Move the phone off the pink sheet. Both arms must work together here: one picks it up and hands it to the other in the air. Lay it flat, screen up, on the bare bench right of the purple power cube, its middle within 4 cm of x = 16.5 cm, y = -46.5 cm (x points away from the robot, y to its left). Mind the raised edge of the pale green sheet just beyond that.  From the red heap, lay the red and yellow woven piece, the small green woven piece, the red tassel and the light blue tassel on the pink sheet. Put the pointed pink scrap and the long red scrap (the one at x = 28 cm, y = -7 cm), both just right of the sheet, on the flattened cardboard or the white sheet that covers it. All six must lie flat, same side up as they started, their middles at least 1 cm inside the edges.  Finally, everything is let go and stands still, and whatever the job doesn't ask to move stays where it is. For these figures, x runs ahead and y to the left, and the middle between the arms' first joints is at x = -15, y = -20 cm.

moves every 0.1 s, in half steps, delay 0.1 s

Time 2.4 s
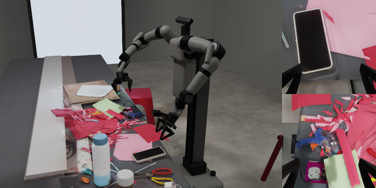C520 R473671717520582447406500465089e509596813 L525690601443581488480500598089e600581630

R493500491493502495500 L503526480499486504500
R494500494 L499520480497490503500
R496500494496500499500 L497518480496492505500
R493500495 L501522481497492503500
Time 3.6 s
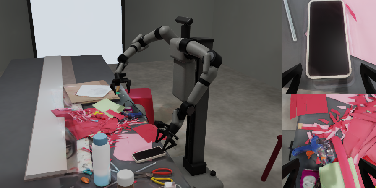C520 R471670712522577441406500465089e507599811 L526702593440577478465499594089e596593628

R495500502 L500502494
R497500503 L500498494
L499498496
L499498496
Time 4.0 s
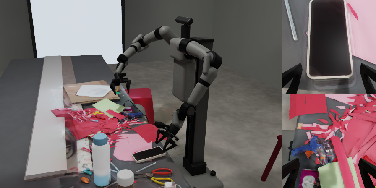C520 R471670712522577440406500465089e507600811 L527703593440577478464499593089e596593628

hold
hold
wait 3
L496512499500496500500
L491524497500494500500
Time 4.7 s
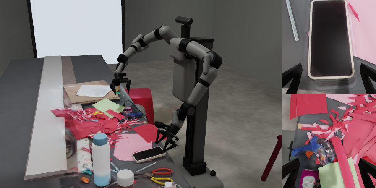C520 R471670712522577440406500465089e507600811 L527703592440577477463500593089e596594628

L493522502
L495522507
L496520501
L495520496
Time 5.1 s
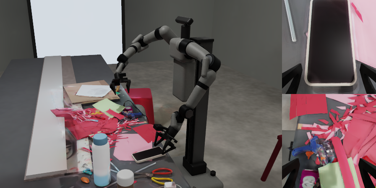C520 R471670712522577440406500465089e507600811 L525706591441576475461500592089e594597628

L497514503
L499512504
L499512502
L497514501
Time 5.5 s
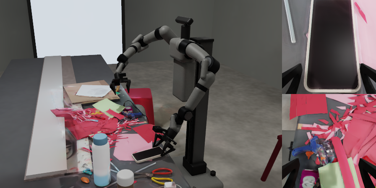C520 R471670712522577440406500465089e507600811 L524708591440576475460500592089e593600628

L499516504
L499516504
L501514504
L501508504
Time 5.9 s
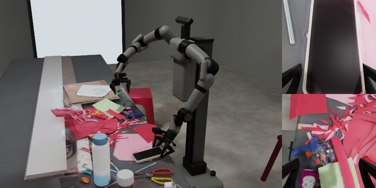C520 R471670712522577440406500465089e507600811 L523710590441576474460500592089e592602628

L501504504
L501504504
L502504505
L503504503
L503502503
hold
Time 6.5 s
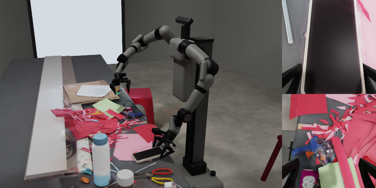C520 R471670712522577440406500465089e507600811 L523711590441576474460500592089e592602628

hold
hold
L499502502500500500460
L499500502500498500460
L500500500500498500460
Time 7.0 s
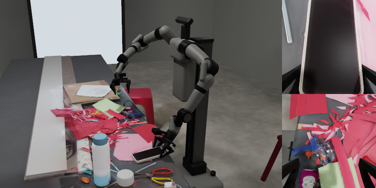C520 R471670712522577440406500465089e507600811 L523711590441577475460500592081e592602628

L500500500500500500460
L500500500500500500460
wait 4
L500474500
L500450500
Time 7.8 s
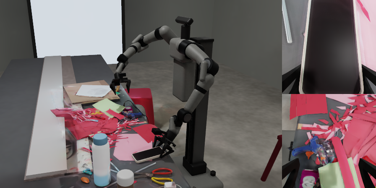C520 R471670712522577440406500465089e507600811 L523711591441577475461500592081e593601628

L492410505499504502490
L483382500495506502490
L465382521494518504490
L458402544496530505490
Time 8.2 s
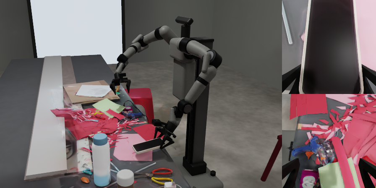C520 R471670712522577440406500465089e507600811 L523697595441578479465499594081e596591628

L458440562497536503490
L463468567499534504490
L471480545499524504490
L470482549499524502490
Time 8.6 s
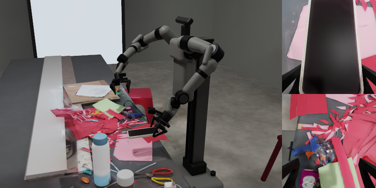C520 R471670712522577440406500465089e507600811 L516688607437577491486499599081e598584629

L464484557499530502490
L463482550501526504490
L464482551501526504490
L462482558499530504490
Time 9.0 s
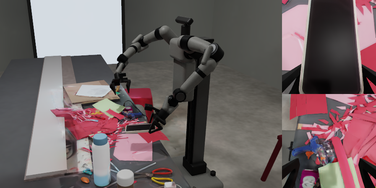C520 R471670712522577440406500465089e507600811 L513687616438578502502499600081e598583629

L463482550499526504490
L459482553501526504490
L457480559501530504490
L463478548500526506490
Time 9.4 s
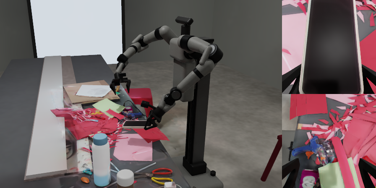C520 R471670712522577440406500465089e507600811 L509687625439578512518499598081e597584629

L461478556500526506490
L459480560499530504490
L463480548499526504490
L458480557502528507490
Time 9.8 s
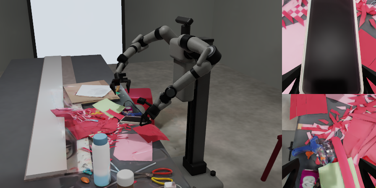C520 R471670712522577440406500465089e507600811 L505686636443579523535499594081e595586629

L460482562501532504490
L464482551501524504490
L462478557501526504490
L460480562499532504490
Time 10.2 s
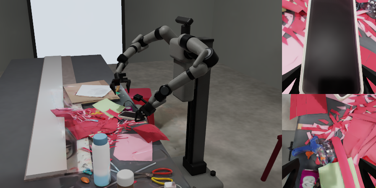C520 R471670712522577440406500465089e507600811 L499685647448578535553498585081e591590628

L462480552500526506490
L462478558502526507490
L462482563501530504490
L466480547499524504490
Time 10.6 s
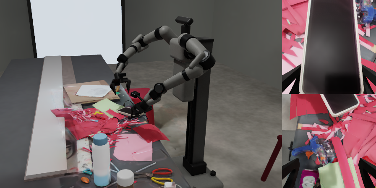C520 R471670712522577440406500465089e507600811 L494684658455578544568498573081e586593628

L461478554501526504490
L462482558499532504490
L467484545499524504490
L467482550501524504490
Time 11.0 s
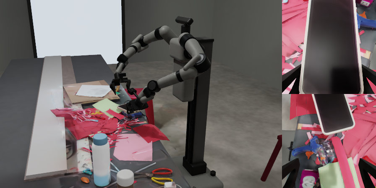C520 R471670712522577440406500465089e507600811 L489683669464577552580498559081e581597628

L470484547501524504490
L467484543501522504490
L473484533501516504490
L477484523499512504490
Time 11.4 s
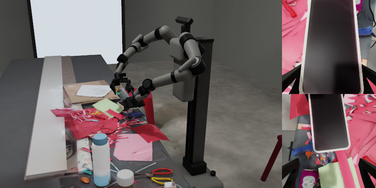C520 R471670712522577440406500465089e507600811 L486682678471577558588498547081e575601629

L481486518499512502490
L480486520499512502490
L482488515499510504490
L483486513499508504490
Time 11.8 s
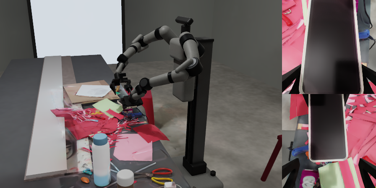C520 R471670712522577440406500465089e507600811 L484682682476577559591497540081e572602630

L486488510499506504490
L486488510501506504490
L486488510501506503490
L486488510501506503490
